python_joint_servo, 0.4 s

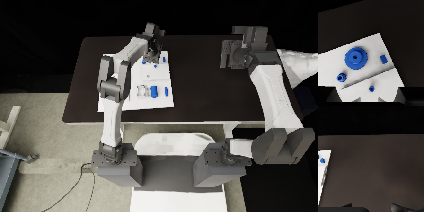R joints 0 71 72 -41 -1 0, 335 -250 237, 77 1 -64, 0 -100 -1, 73. L joints -20 124 104 -37 -1 -1, 485 81 75, 52 -16 -84, -31 -95 -1, 31. Camera -192 38 848, 47 1 -88, 0 -100 -2
right.servo_j([-0.001, 1.240, 1.257, -0.719, -0.013, 0.003])
right.gripper.move(0.073)
left.servo_j([-0.341, 2.159, 1.807, -0.641, -0.022, -0.021])
left.gripper.move(0.031)

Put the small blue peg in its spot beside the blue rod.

left.servo_j([-0.344, 2.200, 1.835, -0.650, -0.005, -0.011])
